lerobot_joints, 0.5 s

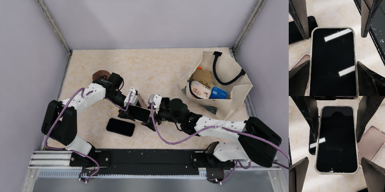R joints 53 73 28 28 -18 -4, 186 19 145, 29 91 -28, 95 -32 -5, 86. L joints -25 90 60 -51 62 79, 205 68 134, -31 -83 -46, -94 34 2, 75. Camera -163 -5 955, 49 4 -87, 1 -100 -4
{"right_j1.pos": 52.7, "right_j2.pos": 72.6, "right_j3.pos": 27.8, "right_j4.pos": 28.1, "right_j5.pos": -18.3, "right_j6.pos": -4.0, "right_grip.pos": 100, "left_j1.pos": -24.7, "left_j2.pos": 90.4, "left_j3.pos": 59.9, "left_j4.pos": -50.6, "left_j5.pos": 61.7, "left_j6.pos": 78.8, "left_grip.pos": 87}

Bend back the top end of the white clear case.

{"right_j1.pos": 53.3, "right_j2.pos": 76.6, "right_j3.pos": 28.4, "right_j4.pos": 35.5, "right_j5.pos": -17.1, "right_j6.pos": -2.4, "right_grip.pos": 100, "left_j1.pos": -24.6, "left_j2.pos": 90.2, "left_j3.pos": 59.7, "left_j4.pos": -50.4, "left_j5.pos": 61.3, "left_j6.pos": 78.8, "left_grip.pos": 69}
